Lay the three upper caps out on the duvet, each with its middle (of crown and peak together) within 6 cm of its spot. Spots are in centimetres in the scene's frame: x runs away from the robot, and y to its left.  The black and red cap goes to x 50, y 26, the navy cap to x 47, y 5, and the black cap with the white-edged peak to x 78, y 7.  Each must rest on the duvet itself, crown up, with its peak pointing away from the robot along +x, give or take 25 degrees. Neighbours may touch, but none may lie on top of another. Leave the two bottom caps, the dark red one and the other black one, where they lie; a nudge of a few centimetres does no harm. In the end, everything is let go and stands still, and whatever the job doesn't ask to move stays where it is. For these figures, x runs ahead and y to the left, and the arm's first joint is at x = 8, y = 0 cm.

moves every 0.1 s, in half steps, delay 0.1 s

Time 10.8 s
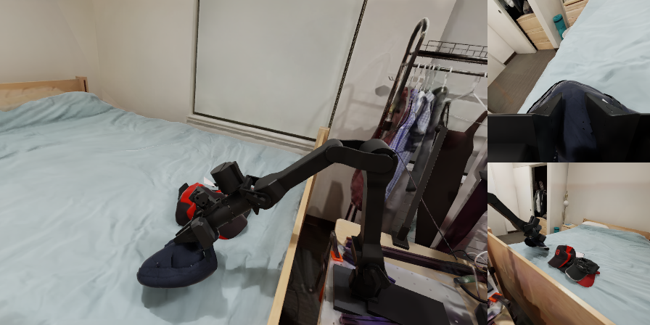C524 R471612369419552475494535593023

R502510500500500500540
R502506498500500500540
R502506498500500498540
R500502498500500500538
R500502500500500500519
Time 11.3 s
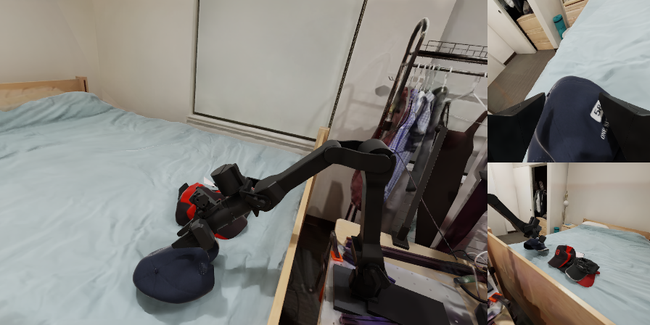C524 R471613369418552475494535594076

R500502500500500500510
hold
hold
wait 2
R504490499504498493500
R508478500509498488500
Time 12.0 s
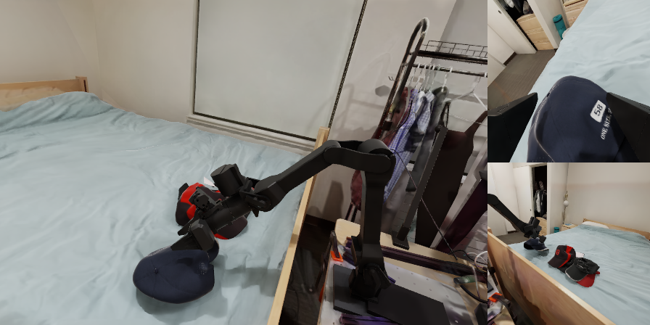C524 R471613369419554475495535593087

R508470500512496484500
R508470502512496484500
R506480501506498491500
R500496498511496486500
R497508495518492475500
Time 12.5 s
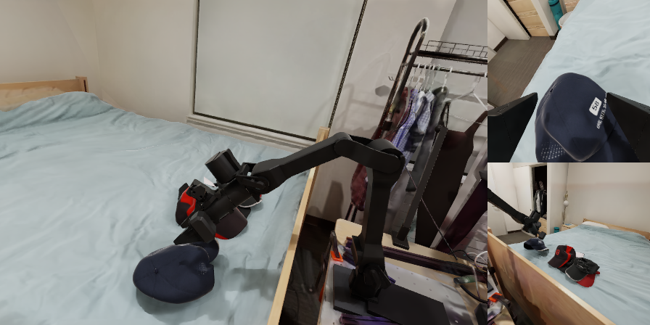C524 R472607368427565478495528596087

R497508493521488470500
R504510493521488470500
R501508494520488474500
R499510496518488477500
R498510500513490480500
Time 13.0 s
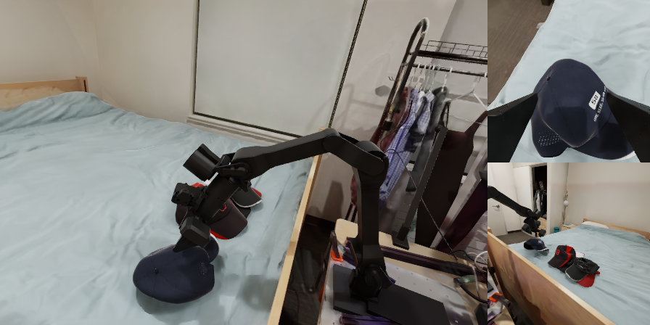C524 R472610366448584484490512599087

R500508498512490482500
R503508497512490482500
R501508496512488482500
R500506498507492487500
R498504498509490486500
